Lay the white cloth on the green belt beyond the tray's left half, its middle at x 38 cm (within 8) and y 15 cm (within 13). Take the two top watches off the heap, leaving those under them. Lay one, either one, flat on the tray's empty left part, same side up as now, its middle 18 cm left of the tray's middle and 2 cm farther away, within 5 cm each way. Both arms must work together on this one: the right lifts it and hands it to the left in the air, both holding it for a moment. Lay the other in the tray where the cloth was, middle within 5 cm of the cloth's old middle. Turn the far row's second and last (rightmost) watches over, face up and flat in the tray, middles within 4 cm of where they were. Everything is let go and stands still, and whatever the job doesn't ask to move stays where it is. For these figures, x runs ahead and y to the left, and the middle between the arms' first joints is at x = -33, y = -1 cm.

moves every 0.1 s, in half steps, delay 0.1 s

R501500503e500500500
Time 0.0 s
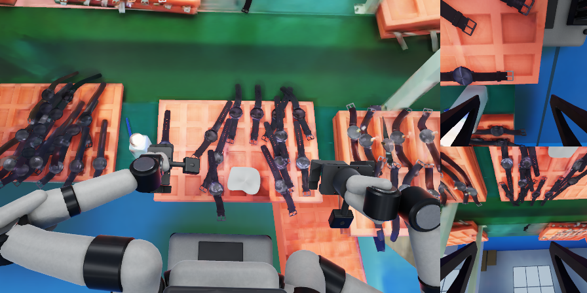C572 R566705307498582557400497501089e608703222 L463762313500600500498500400089e405674264

R502508505e501502503
R505510512496502503500e502502505
R509510518497504505500e504502511
R511512523497506505500e504502513
R510512530497506505500e505500516
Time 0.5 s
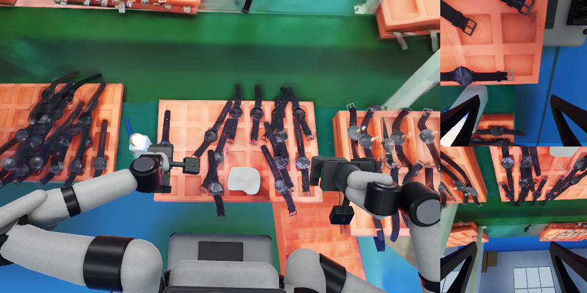C572 R568707310498583556400496502089e609703224 L463762313500600500498500400089e405674264

R512514535497506505500e506498519
R512516538497506505500e507498521
R513516540496506507500e508498524
R512516544496506507500e507496526
R511518546499506506500e508496529
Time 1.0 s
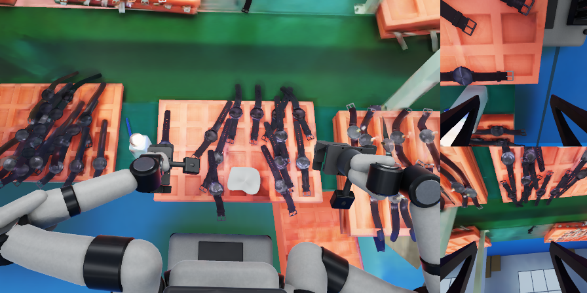C572 R571712320497585553401492507089e610702230 L463762313500600500498500400089e405674264

R508518547499506506500e507494530
R505518547497506505500e506492532
R504518547497506505500e506490532
R499518547e506488532
R495520545498502504500e504488531
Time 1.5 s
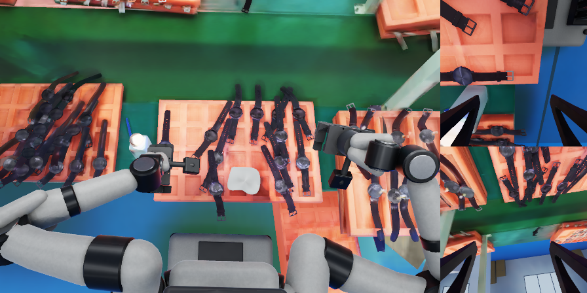C572 R573717332496586551401489512089e612699238 L463762313500600500498500400089e405674264

R493524541e504486533
R489518539499500502500e503484530
R485520535e501482530
R482520531499498502500e502480528
R481518529500498500500e500478527
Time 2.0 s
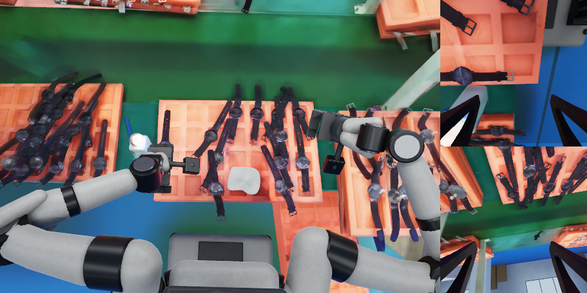C572 R572725341496588548401489512089e613694245 L463762313500600500498500400089e405674264

R480520526499496497500e498478526
R478516522e497476523
R475514519503494499500e497478519
R476516513502492496500e497478519
R474518507500492496500e496478516
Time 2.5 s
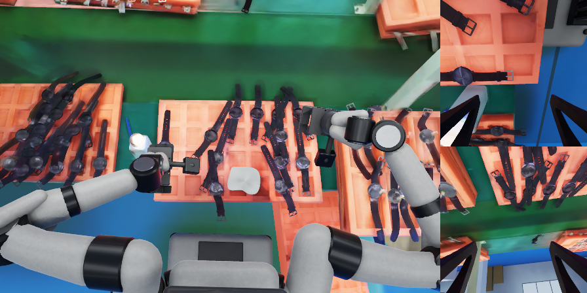C572 R568731345497589546401493508089e612688250 L463762313500600500498500400089e405674264

R474512507502494496500e495478515
R473510504502494496500e496480513
R472512502501492498500e495482511
R473512500503492499500e496484509
R478508500503494499500e497486505
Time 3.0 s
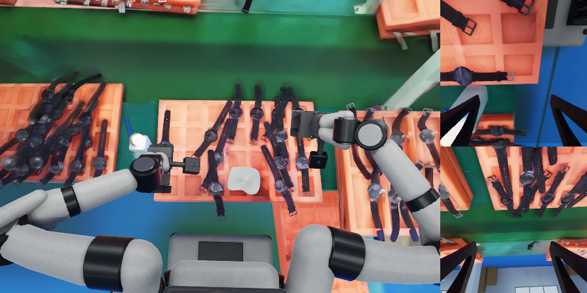C572 R564736345499589545400497502089e612683253 L463762313500600500498500400089e405674264

R481510497501494498500e496486504
R482508496501494498500e496488504
R483504498e496492503
R485504499502496501500e498496504
R487506498e499500502
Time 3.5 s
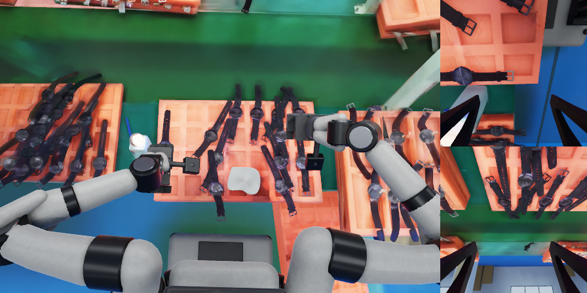C572 R562738345499589545400500499089e611680253 L463762313500600500498500400089e405674264

R489502499e499502502
R490502497
R490504497
R490504497
R492502498
R494502499
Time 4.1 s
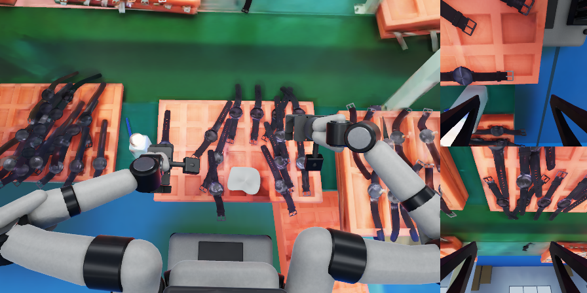C572 R561738344499589545400499498089e611680254 L463762313500600500498500400089e405674264

hold
hold
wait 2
R497508510498500499494 L519500498501504498494
R496518521498500499494 L538500496500506496494
R496530534496500498488 L562500493501510494488
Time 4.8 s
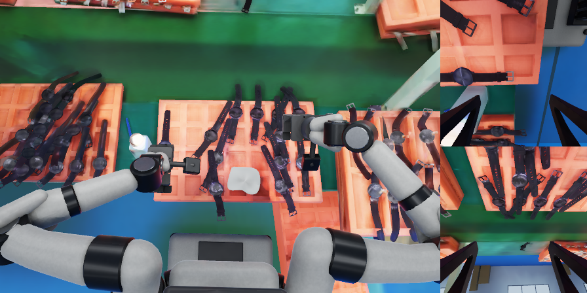C572 R559739346497589546400498497083e610684256 L465761314501600500496500400083e406675266

R497538541495500497488 L574500490502512492488e523510538
R492538543496498498488 L577500489500514491488e527506540
R489536544496498498488 L575498497503514490488
R492538547496498498488 L572502500504512491488
R490538547496498498488 L572504494502512492488
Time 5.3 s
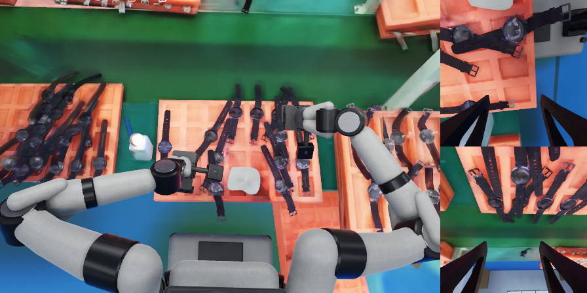C572 R558750357498591542400499497058e604697266 L483761311509600500485502401058e411679274

R488538546496498500488 L575512493500512491488
R488538546494498499488 L573516496503514490488e536522540
R488536546496498500488 L572518496503514490488e537518538
R485536544496496500490 L572516491501514489490
R487538545496496500495 L577512494504516488495
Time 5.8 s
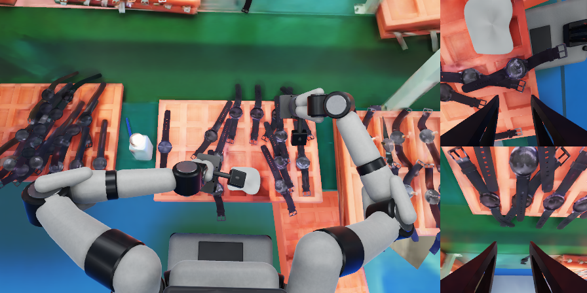C572 R556760368499592539400501496035e594706277 L500764310517599500475504403035e419686283

R487534543 L570516490501514489500
R489520526497500501500 L547514492501510494500
R492514521496500500500 L538510496500508496500
R500514522 L535510497502508496500
R496516521 L537510494501508494500
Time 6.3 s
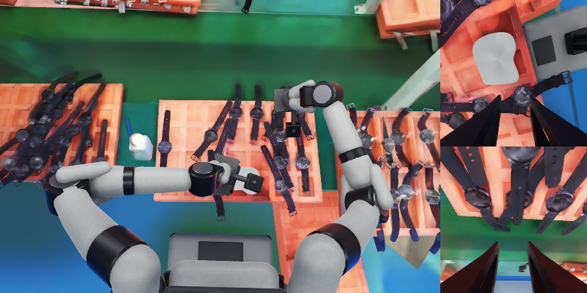C572 R554767376499593536400501495034e585709284 L512767309522598499467507406035e425691288

R495514515497498501500 L531508491500506496500
R498512513e485484517 L524508496502504496500e517502511
R499506511e488482514 L519506498e513498509
R504502511 L515506496499504497500
R506506510 L513502500
